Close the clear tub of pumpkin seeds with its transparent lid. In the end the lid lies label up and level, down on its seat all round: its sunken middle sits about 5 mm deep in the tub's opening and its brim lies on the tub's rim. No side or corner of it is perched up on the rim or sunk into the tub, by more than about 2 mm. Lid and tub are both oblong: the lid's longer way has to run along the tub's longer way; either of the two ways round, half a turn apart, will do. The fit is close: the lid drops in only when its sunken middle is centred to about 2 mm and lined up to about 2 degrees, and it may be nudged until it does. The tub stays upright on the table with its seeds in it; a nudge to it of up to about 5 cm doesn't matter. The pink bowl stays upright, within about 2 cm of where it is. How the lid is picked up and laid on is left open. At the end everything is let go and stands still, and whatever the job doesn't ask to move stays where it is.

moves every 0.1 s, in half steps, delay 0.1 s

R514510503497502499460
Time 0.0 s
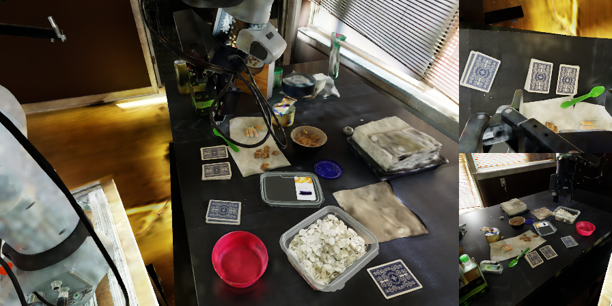C540 R492575378468593520475472593088e415467311

R528522506496504495460
R564550514490512491460
R597572520484518487460
R623592525478522483464
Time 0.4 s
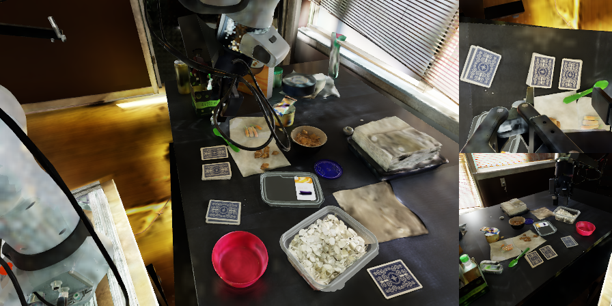C540 R496579379472594520477473594060e418467314

R640604529475522482474
R647610532473524483484
R652612532473524483494
R650616533475526482500
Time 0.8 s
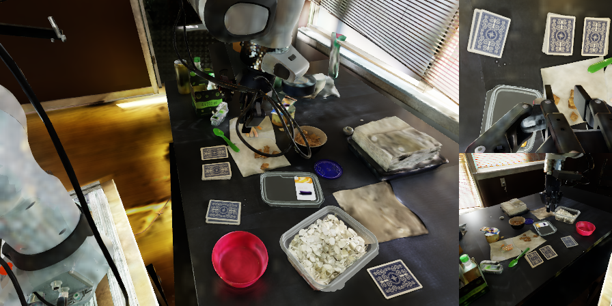C540 R511591382482597513485484598028e431468322

R648618534475526482500
R635628533477526481500
R623636531477526481500
R600630528480520484500
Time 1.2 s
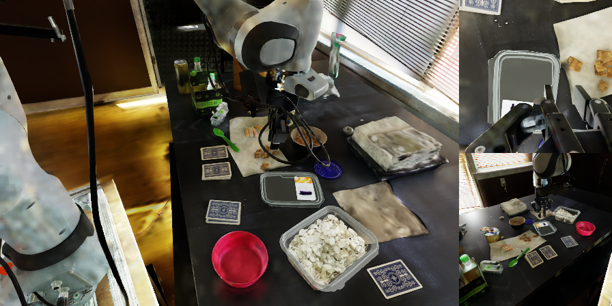C540 R532610386493600502498498600028e451477336

R583622522484516487500
R563592515490510491500
R550564510492506492500
R536532504495504493500
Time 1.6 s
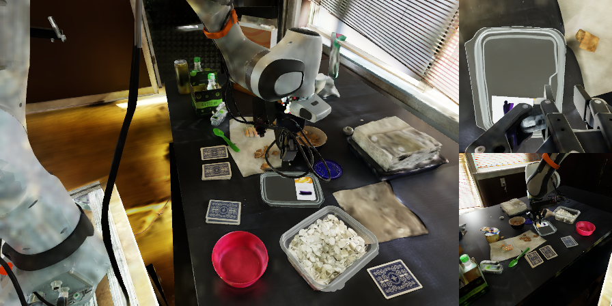C540 R540627389497600496505504600028e463486345

R528510504496504495500
R520498502
R516494502
R513496499
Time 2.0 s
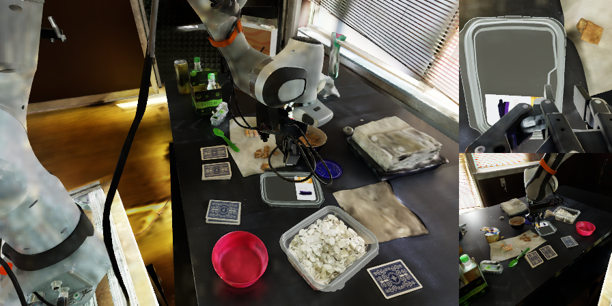C540 R544632389498600495506505600028e466490348

R510496498
R507498497
R504500498
hold
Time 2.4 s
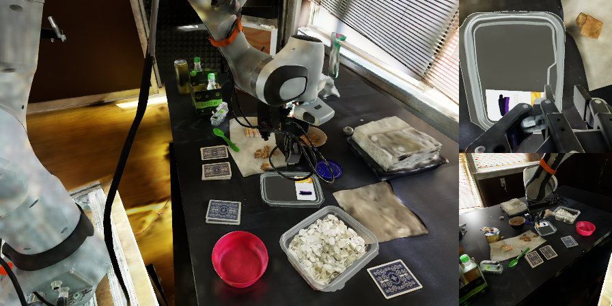C540 R545631389500600494507506600028e466490348

hold
hold
hold
hold
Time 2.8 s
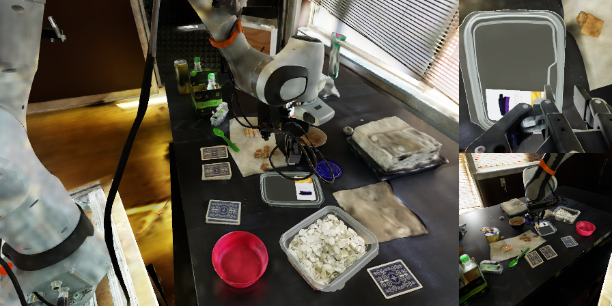C540 R545631389500600494507506600028e466490349

hold
R494512502
R489524505
R485542506500498500500
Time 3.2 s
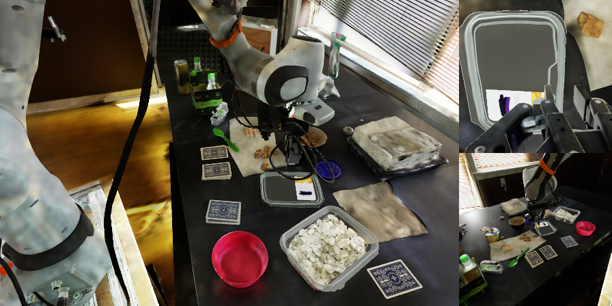C540 R545632389499600493507507600028e466491349

R486554508
R492550508
R499542507
R503528507
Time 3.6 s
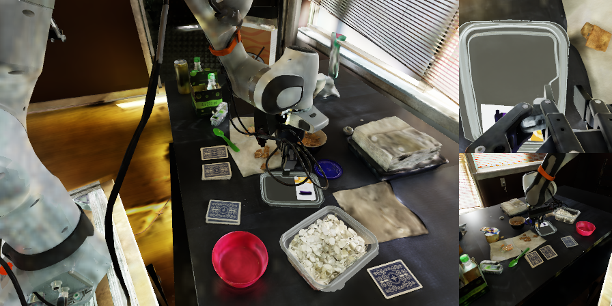C540 R542637389498600492506508599028e468493351

R508520508505500496500
R508514508505500496500
R506514508
R505512507
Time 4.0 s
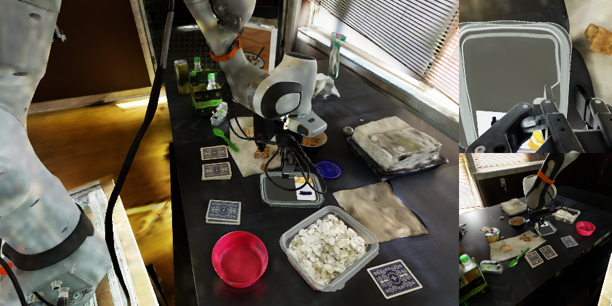C540 R542641389498600492506508599028e469495352

R505512507
R505512507
R505512507
R505512507
R505512507
R502510504504500498471
R500510504504500498471
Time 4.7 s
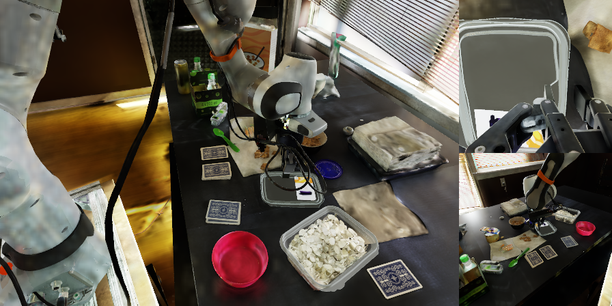C540 R543641390499600492506508600027e469495352

R499510503504500498474
R498512505504500498484
R496512502503500501493
R496512502503500501493
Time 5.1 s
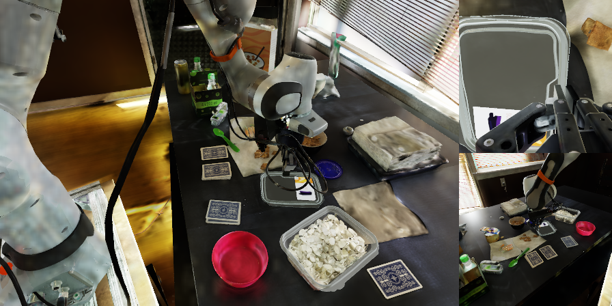C540 R544641390500600493506507600007e469495352

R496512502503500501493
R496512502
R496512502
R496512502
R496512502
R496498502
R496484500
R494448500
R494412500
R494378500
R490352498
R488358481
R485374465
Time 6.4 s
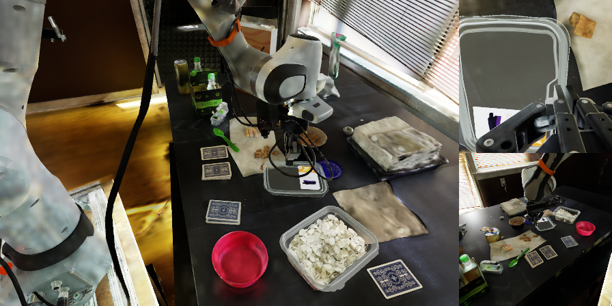C540 R545628392501600494507506600004e465490349

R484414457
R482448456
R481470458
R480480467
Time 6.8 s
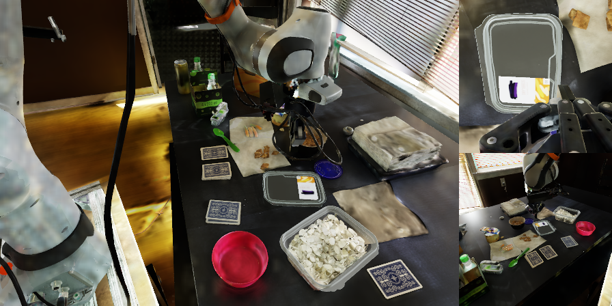C540 R546617389501600494508505600000e460484344

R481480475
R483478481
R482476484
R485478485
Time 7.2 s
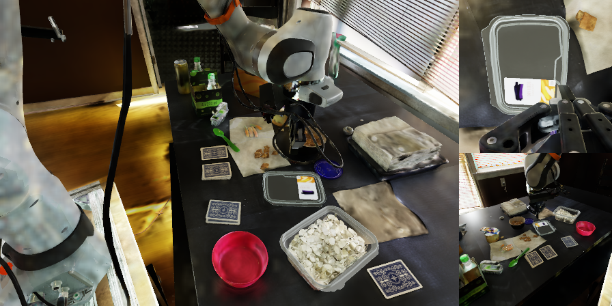C540 R546617387500600494508506600000e460484344

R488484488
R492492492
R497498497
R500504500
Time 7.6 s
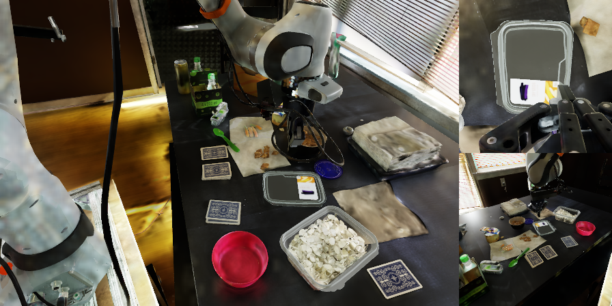C540 R544614385500600494506506600000e458481341

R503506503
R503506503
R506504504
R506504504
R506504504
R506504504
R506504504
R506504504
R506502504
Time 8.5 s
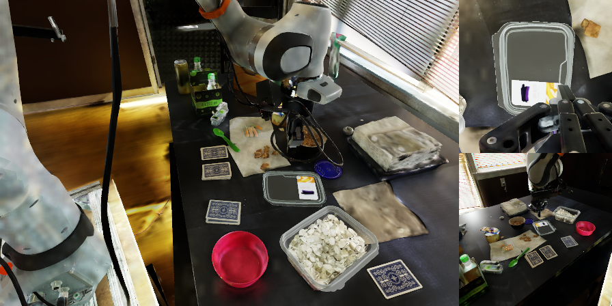C540 R543614384499600494506506600000e457481341

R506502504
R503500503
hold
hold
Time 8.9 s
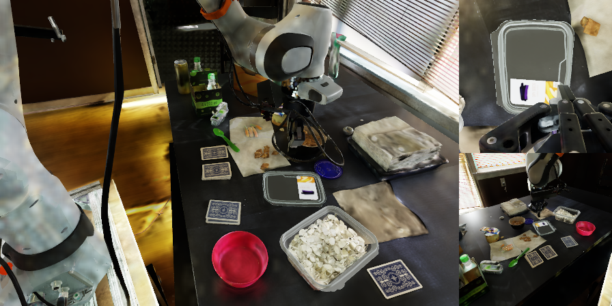C540 R544615385499600494506506600000e458482342

hold
hold
R500518506500500500529
R501534513500502500529
R503562523500502500526
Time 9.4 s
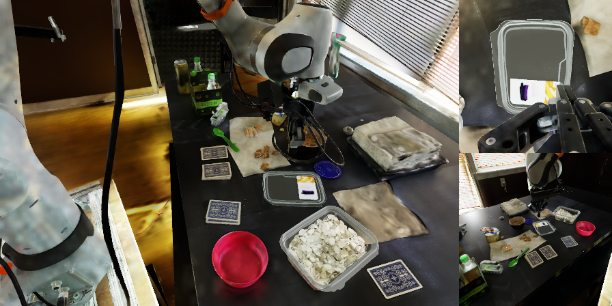C540 R544615385499600494506506600007e459482342

R506582534501502497517
R507574534501504497507
R507576532
R508570529
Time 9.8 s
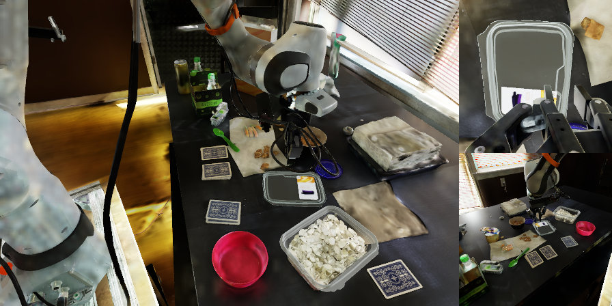C540 R544625387499600493505507600029e463487346

R508564525
R507546521504504498500
R505540517504506498500
R504534516504506498500
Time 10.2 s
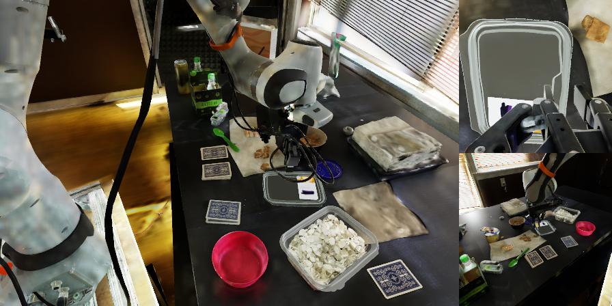C540 R544634389499600492505508600029e467492350

R502530516504506498500
R502524514504506498500
R502520514504506498500
R501520513504504498500
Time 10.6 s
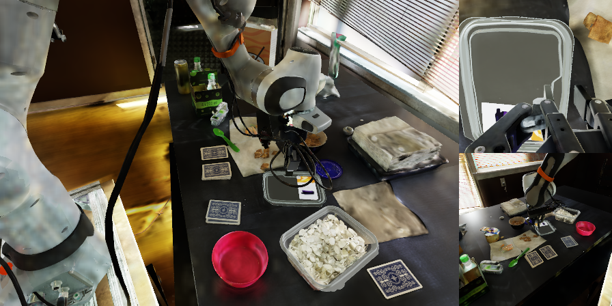C540 R545638389499600492505508600029e469494351

R499516513504504498500
R499516513504504498500
R498516512504504498500
R498514512506506498500
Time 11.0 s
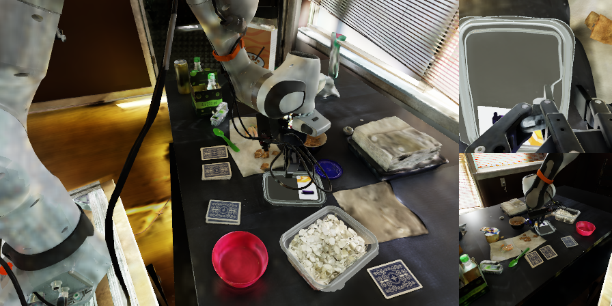C540 R545641389499600492505508600029e470496352

R498514512506506498500
R498514512504506498500
R498514510504506500500
R498514510504506500500
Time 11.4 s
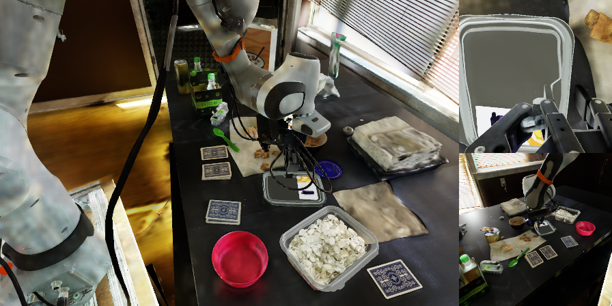C540 R545641390500600492505508600029e470496352

R498514510504506500500
R496514510504506500500
R495514509504506500500
R497514508
R497514508
R496514506
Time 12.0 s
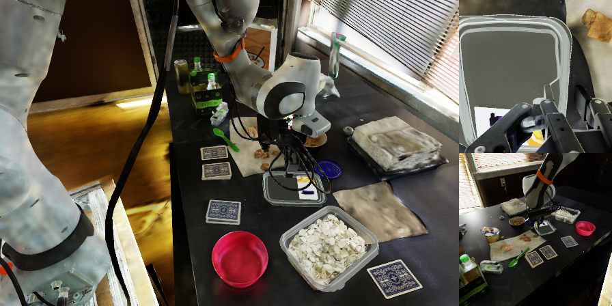C540 R545641390500600493506507600029e470496352

R496514506
R495514504
R495514504
R495512504
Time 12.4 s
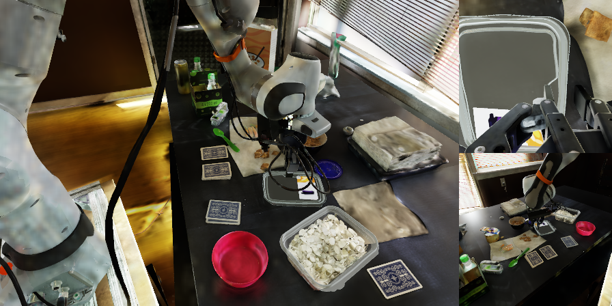C540 R545641390500600493507507600029e470496352

R494512502
R496508502
R498504501
R498504501
R498504501
R498504501500500500471
R498504501500500500471
R498504501500500500474
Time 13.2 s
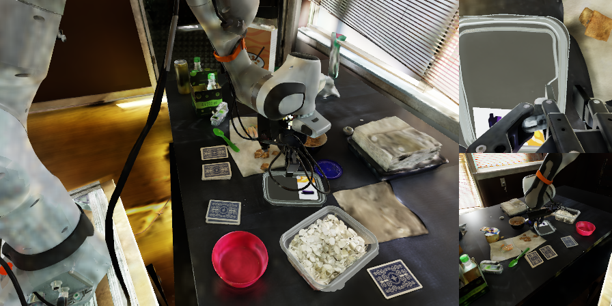C540 R546641390500600494507506600026e470496352

R496506502500500500484
R496506500500500500493
R496506500500500500493
R496506500501500502493
R496506500
R496506500
R496506500
R496506500
R496506500
R496506500
R496506500
R496506500
R496506500
R496506500
R496506500
R496506500
R496502500
R497498499
R497494499
R497490499
R497484499
R497478499
R497470499
R497460499
R497442499
R497426497
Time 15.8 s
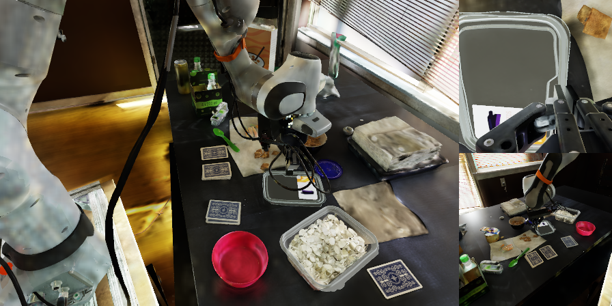C540 R546641391500600494508506600007e470496352

R494392496
R493366494
R492354482
R491354469
